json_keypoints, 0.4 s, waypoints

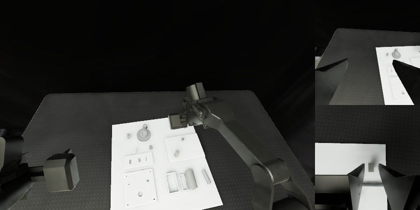R 557 -145 61, 42 5 -91, 12 -99 0, 27. L 354 254 277, 75 2 -66, 3 -100 1, 86. Camera 232 25 602, 61 -6 -79, -7 -100 3
{"right": {"points": [506.4, -150.6, 170.2, 554.1, -121.5, 61.4, 559.7, -168.1, 61.5]}, "left": {"points": [264.2, 252.3, 355.7, 355.9, 201.3, 277.0, 352.9, 307.2, 276.2]}}

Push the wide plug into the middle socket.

{"right": {"points": [506.5, -151.0, 159.0, 554.2, -121.6, 50.4, 559.8, -168.3, 50.3]}, "left": {"points": [264.1, 252.2, 355.7, 355.9, 201.2, 277.2, 352.9, 307.2, 276.4]}}
